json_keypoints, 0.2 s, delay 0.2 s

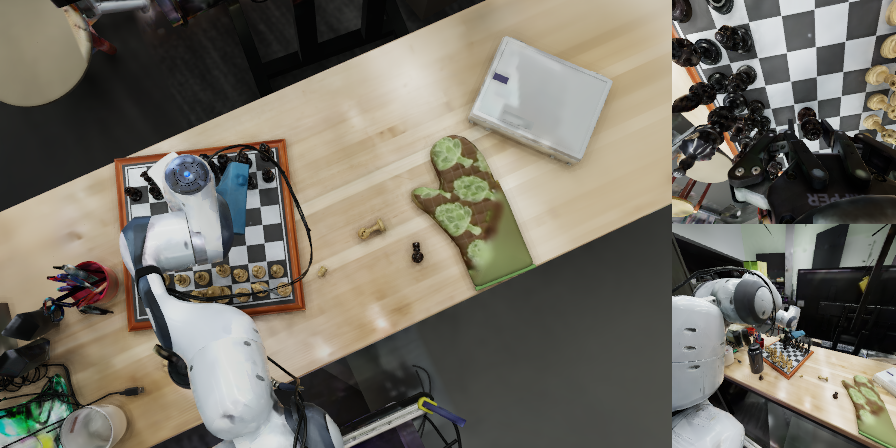R 649 6 68, 4 16 -99, -88 48 5, 43. Camera 337 -167 1413, 13 -6 -99, -43 -90 0
{"arm": {"points": [644.5, -13.5, 186.7, 676.6, -8.8, 67.0, 621.5, 21.0, 69.8]}}

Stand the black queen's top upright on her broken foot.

{"arm": {"points": [638.2, -12.3, 184.6, 672.6, -6.3, 65.6, 617.1, 22.7, 67.5]}}
